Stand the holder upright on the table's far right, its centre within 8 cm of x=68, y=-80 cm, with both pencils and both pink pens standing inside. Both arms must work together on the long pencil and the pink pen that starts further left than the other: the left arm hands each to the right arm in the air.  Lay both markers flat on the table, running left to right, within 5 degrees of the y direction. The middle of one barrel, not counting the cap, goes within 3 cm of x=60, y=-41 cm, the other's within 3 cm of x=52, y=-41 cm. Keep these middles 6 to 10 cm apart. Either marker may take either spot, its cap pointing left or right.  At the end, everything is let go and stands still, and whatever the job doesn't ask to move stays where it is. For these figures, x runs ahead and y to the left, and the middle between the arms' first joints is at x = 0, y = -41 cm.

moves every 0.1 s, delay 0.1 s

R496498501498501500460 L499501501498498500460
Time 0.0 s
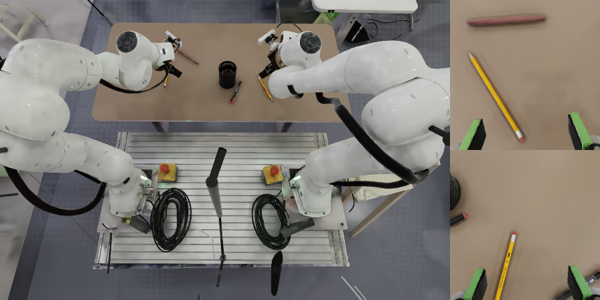C569 R549712431482587545575483564080e597598313 L440715431517589543583510446081e393599314

R492496501497501499460 L498502501497496500460
R481491503493503498462 L496504504494493501460
R475488504491505497471 L494506505491490502465
R469485506488505497480 L493506507489488502474
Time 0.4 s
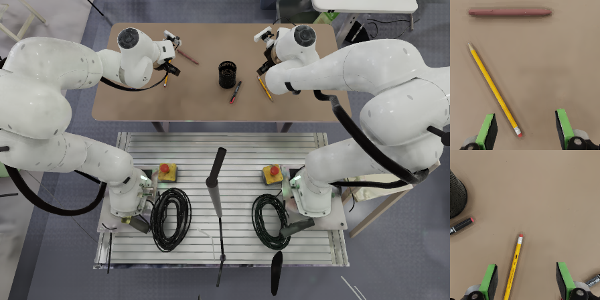C569 R544710431485590540577486562055e596598314 L438717431514591538587507452054e394599315

R469485507488505497489 L493505508488487502484
R480491505492504498500 L496504504492492501494
R479491505492504497500 L496504505493492501500
R476490503490505497500 L494506504491489501500
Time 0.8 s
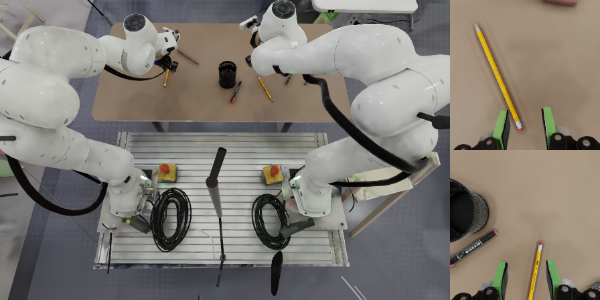C569 R533705433490596527580492559039e592598320 L436719433507596526594502466034e397600321

R477489505492503497500 L495504505492492502500
R479494506492503498500 L497503507492492502500
R481500502492505498500 L495505502492490501500
R476497503491504498500 L494504505492492501500
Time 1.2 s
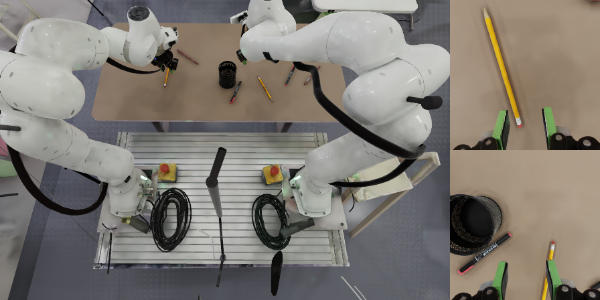C569 R524702434495599516584495555039e588600328 L433722434503599515598501479034e398600326

R481499504493503498500 L497503505494494501500
R488502503495502498500 L498502502495494501500
R488503502496502499500 L498501503496495500500
R489501501497502499500 L497501503496496500500
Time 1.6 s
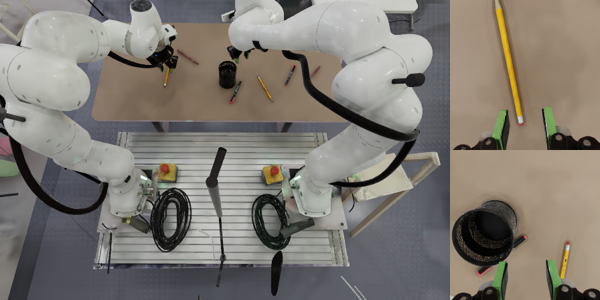C569 R516703435498600506586499551039e585602337 L432723435501600506599500489034e399601331

R493501502497501499500 L498502502497497500500
R494501501 L499501502498498500500
R494501501498501499500 L499501501498498500500
R493501501498501499500 L498501502497497501500
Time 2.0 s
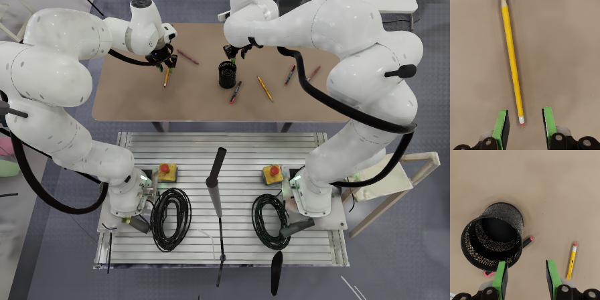C569 R514704435499600503587500550039e583604341 L431724435500600502600500492034e399602334

R492501501497501499500 L499501502497497501500
R495501502 L499501502
hold
hold
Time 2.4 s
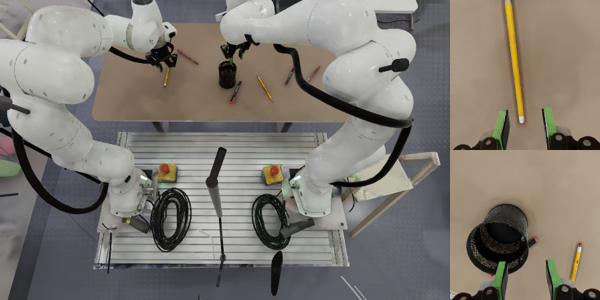C569 R512704436500600500587500549039e582605344 L431724436500600499600500495034e399603335

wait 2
R500502500 L499501501
R499505502 L499502501
R499506502 L499503501
R499507503 L499504501
R499507503 L498504501
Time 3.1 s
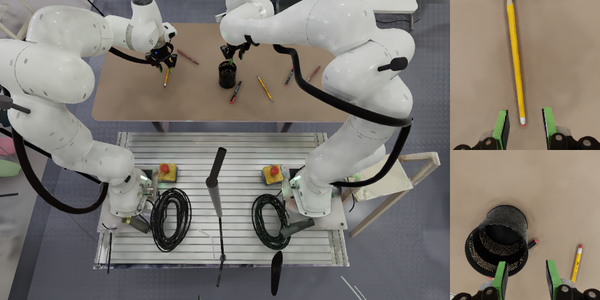C569 R512706436500600500587500549039e581605344 L430725436500600499600500495034e399603336

R499508503 L498504501
R499509503 L498504502
R499507502 L499504502
R500507502 L499504502501501499500
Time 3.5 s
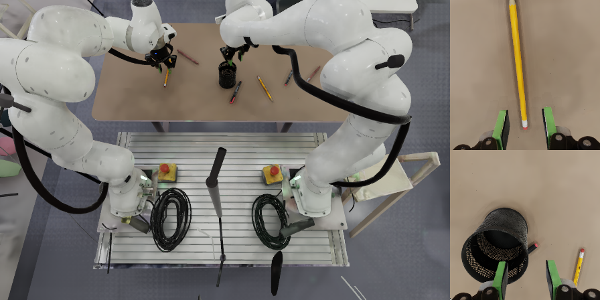C569 R511708437500600500587500549039e581606346 L429726436500600499600500495034e399603336

R500507501 L499504501
R500509501 L499504500
R499508501 L499503500
R499508501 L500503502
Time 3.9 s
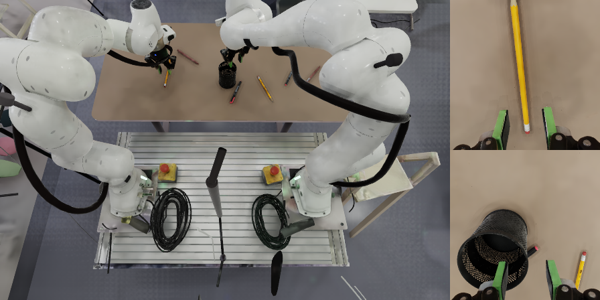C569 R511711437500600500587500549039e581606346 L429728437500600500600500495034e399603337

R499508501 L499504501
R500508501 L500504501
R500508502 L500504501
R500508502 L500504501500501500500
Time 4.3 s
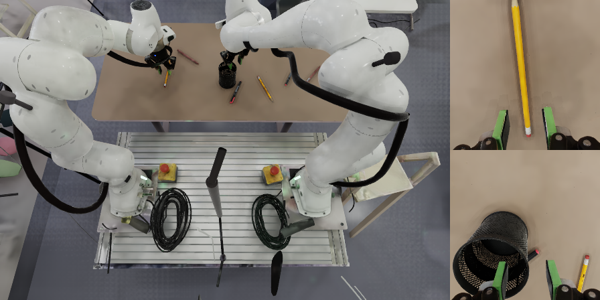C569 R511714437500600500587500549039e580607347 L428729437500600500600500495034e400603338

R500508501 L499504501
R500508501 L499505501
R499507501 L499507501
R499506501 L500508501
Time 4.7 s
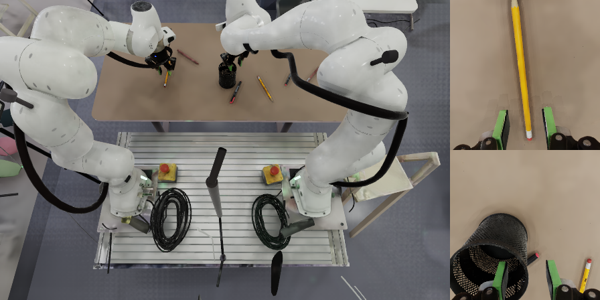C569 R511717437500600500587500549039e580607348 L428731437500600500600500494034e400604339

R499504501 L500507501
L500506500
R500500500 L500500500
L500500500
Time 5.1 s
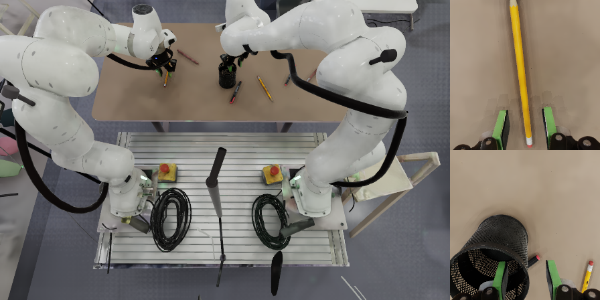C569 R511718437500600500587500549039e580608349 L428734437500600500600500494034e400604340

hold
hold
hold
hold
R500500500500500500460 L500499500500500500466
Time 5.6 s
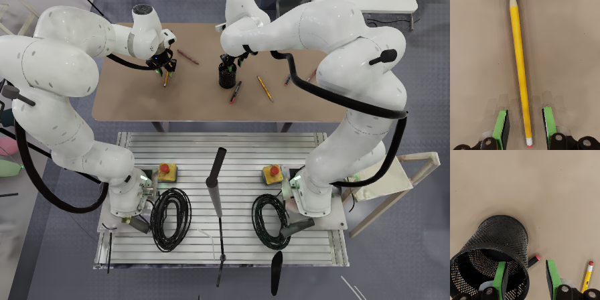C569 R511718437500600500587500549039e580608349 L428733437500600500600500494034e400604340

R500500500500500500460 L500499500500500500466
R500499500500500500462 L500499500500500500468
R500499500500500500472 L500499500500500500478
R500499500500500500481 L500499500500500500488
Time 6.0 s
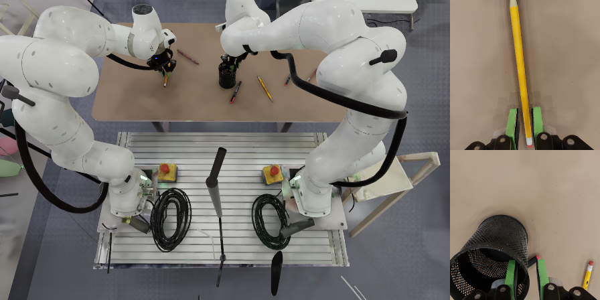C569 R511718437500600500587500549014e580608349 L428733437500600500600500494008e400604340

R500499500500500500490
R501493500500500500494 L501493500
R501487501500500500494 L502487500
R510480505499501500494 L509477498500500498500
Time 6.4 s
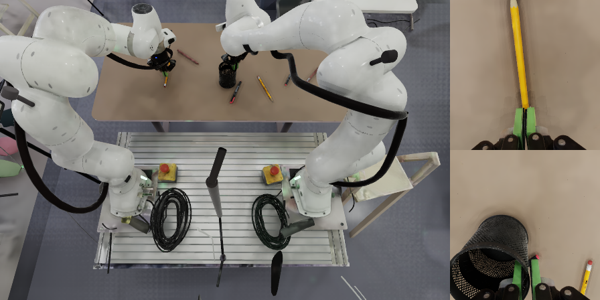C569 R512716437500600501587500549005e580607348 L428731437500600500600500494000e400604338

R517479509 L516473497501500496500
R527486515499502500494 L523475496501500494500
R529493517500503500494 L524480496501500493500
R527498516500503500494 L523485496501501494500
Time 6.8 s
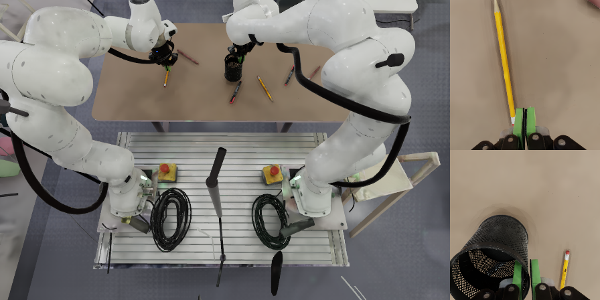C569 R520710442500600500589500547005e582606347 L435721437506600502600494494000e399602333

R527498516500503501494 L523485497502501494500
R528498516500503501494 L525484496502500494500
R531499517 L525485496502500493500
R518499511500501500494 L515492498501500496500
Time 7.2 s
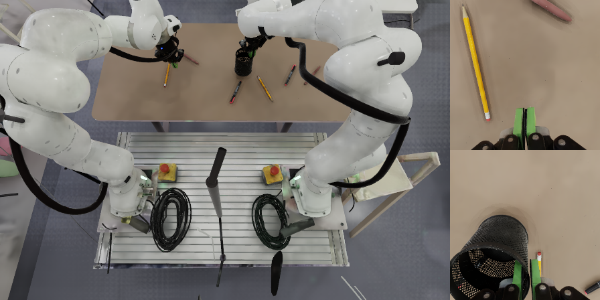C569 R534710450500600500591500542005e585606348 L446714435515599505599485493000e399601329

R516499511500502500494 L515491498501500496500
R521499514500503500494 L519488498501500495500
R533500520500503500494 L527483497502501493500
R521500513 L516490497501500496500
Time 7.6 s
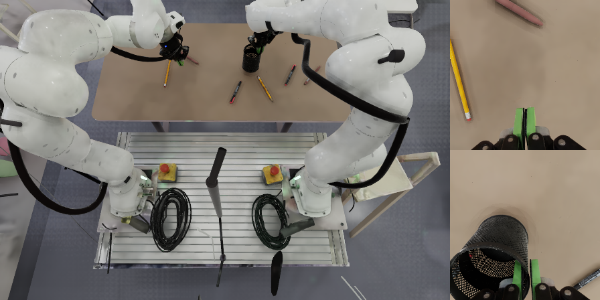C569 R542709454500600500592500539005e586606349 L452709435521598507598480492000e399601327

R516500510499501500494 L515492498501500496500
R521499513499502500494 L519489498501500495500
R533499520500504500494 L526483497502500493500
R520500513 L515489497501500496500
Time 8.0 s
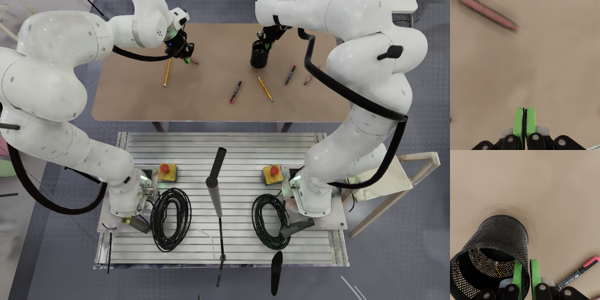C569 R552709460501600500593499536005e588607351 L460705434527596508596474491000e399600325

R515500510500501501494 L514491498501500496500
R520498514500502501494 L520489498501500494500
R534499520500503500494 L527483497502501493500
R520501513 L516490497501501496500
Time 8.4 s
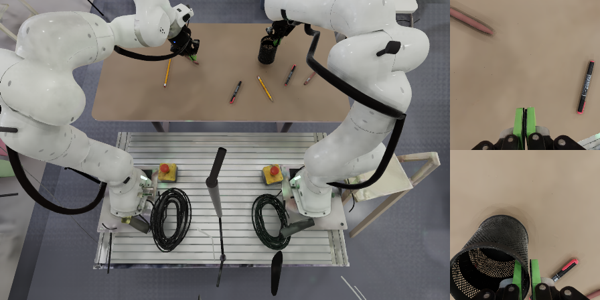C569 R562709466500600500595500532005e590608354 L468699433534594510594467491000e399600324

R515500511499501500494 L514491498501500496500
R521498514499502500494 L519489498502500495500
R535498520500504500494 L526483497502500493500
R520500513 L516490498501500496500
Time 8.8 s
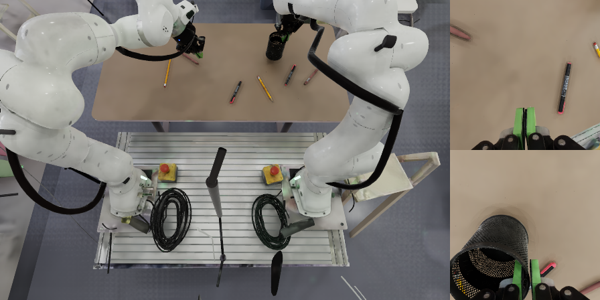C569 R572709472501600500596499529005e592610357 L476694432540591512591461489000e399600322

R515500510500501501494 L514493499501500496500
R521499514500502501494 L520493498502500495500
R534500520499503501494 L527490497502500493500
R521501513 L516494499501500496500
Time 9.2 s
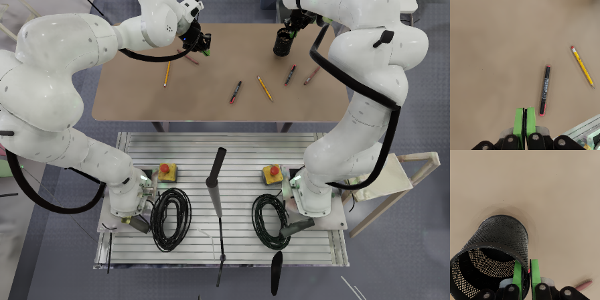C569 R582709477500600500597500525005e594612361 L483690431546588514589455488000e400600322

R515499512500501500494 L514501500501500496500
R521497514500503500494 L520505499501500495500
R534499519500504500494 L528508497502500493500
R521502513 L517505499502500495500
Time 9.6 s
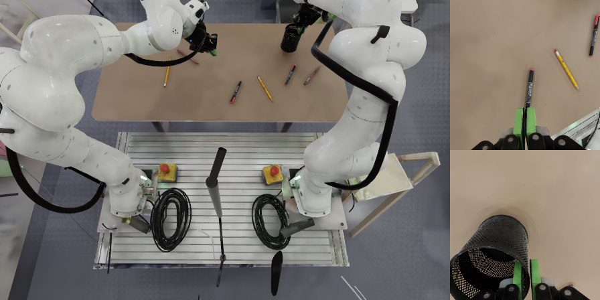C569 R594709484500600500598500521005e596616366 L493690430553584515585449487000e401600323

R514505511 L517510499502500495500
R517507512500502500494 L524515498502500494500
R523508513 L526517498502500494500
R515512509 L525515499502500494500
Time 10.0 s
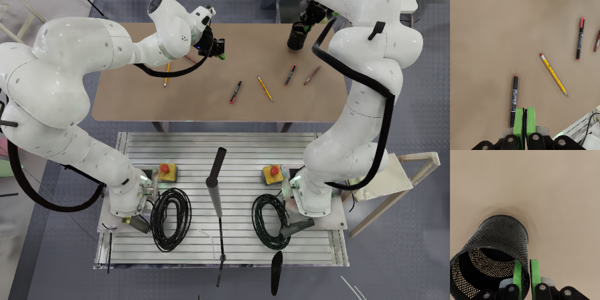C569 R600712488501600500598499519005e598619370 L500695429558580517581444485000e404601326

R503510504 L522509500501500493500
R502510504 L525510499501500494500
R503507503 L514508501501500497500
R502504502 L511500503501500498500
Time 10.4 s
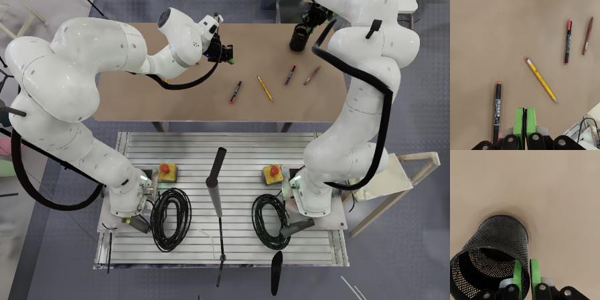C569 R603717490500600500598500519005e599622373 L509700429564575518577438484000e408603331

R500501501 L511497502501500498500
R500502501 L514499501501500498500
R500503501 L511501502
R500503501 L508500502500499498500
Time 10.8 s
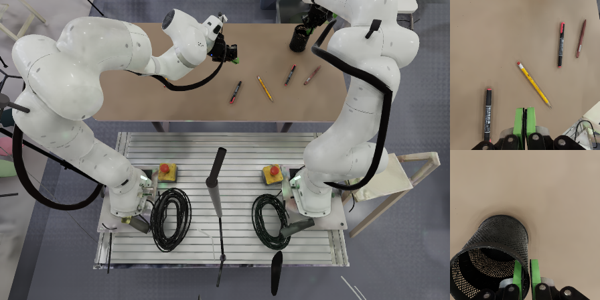C569 R603717490501600500598500519005e599623373 L513698429566573519575437483000e410603333

R500502501 L507498502
L507497502
R500501501 L506496503
L505497502
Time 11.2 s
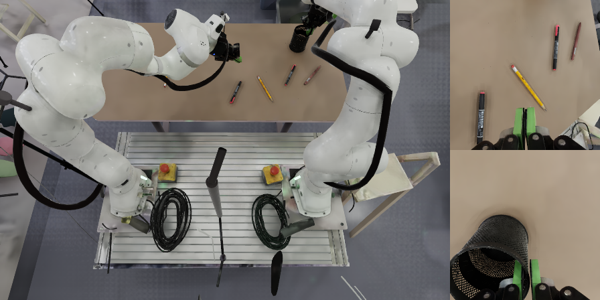C569 R603718490501600500598500519005e599623374 L516697430567572519574435483000e411604334

L503500501
hold
hold
hold
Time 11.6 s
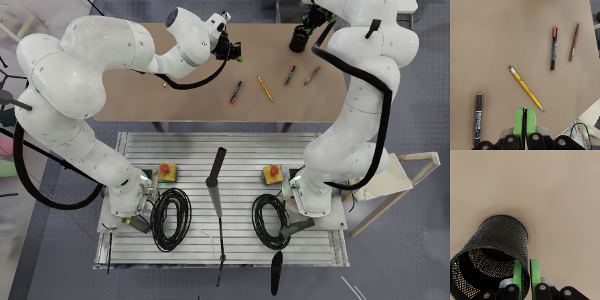C569 R603718491500600500598500519005e599623374 L517696430567572519574435484000e411604334

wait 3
L499502500500500502534
L499505500499500504534
L499510499498500509532
L500514499497500512522
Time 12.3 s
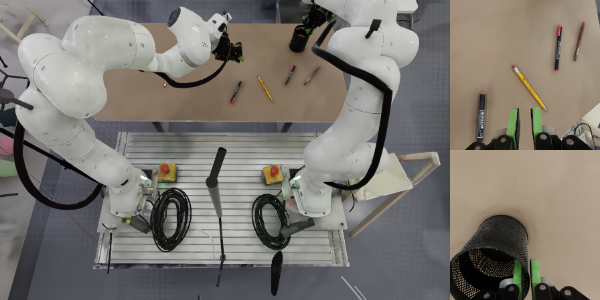C569 R603718491500600500598500519005e599623374 L517698430564575519577439484016e411604335

L499517499496499515513
L499518500495499516500
L498518500495499517500
L499517500495499517500
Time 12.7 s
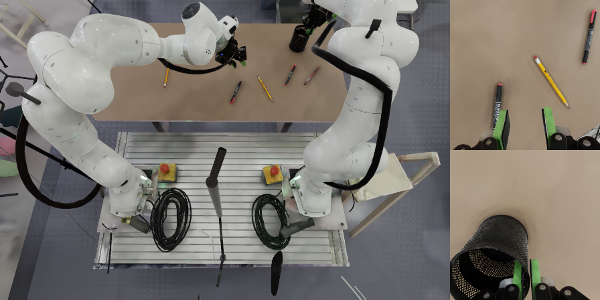C569 R603718491500600500598500519005e600623374 L516705429546588514589455488034e414606339

L499518499495499517500
L499518499496500517500
L499516500496500515500
L499513500496499513500
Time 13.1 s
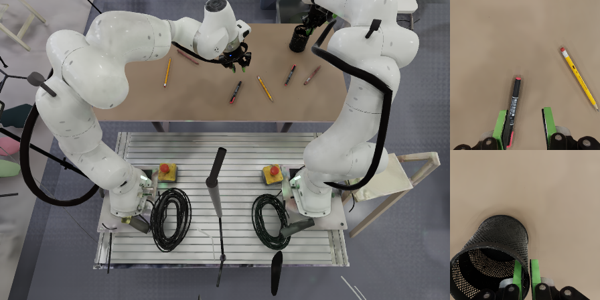C569 R603718491500600500598500519005e600623374 L516713428524597507597477491034e420610344

L499510500497499510500
L499508500498500508500
L499507500498500507500
L499506500498500507500
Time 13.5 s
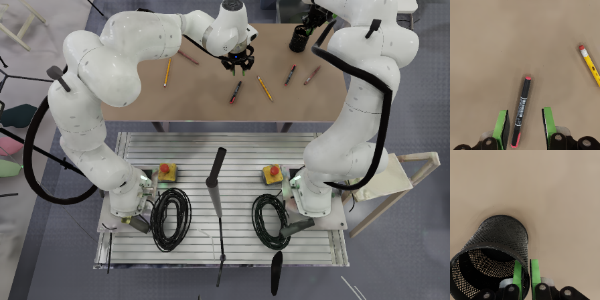C569 R603718491500600500598500519005e600623374 L515718428509600503599491492034e426615348

L500506500498500507500
L500505499498500506500
L499505500499500505500
L499502500500500503500
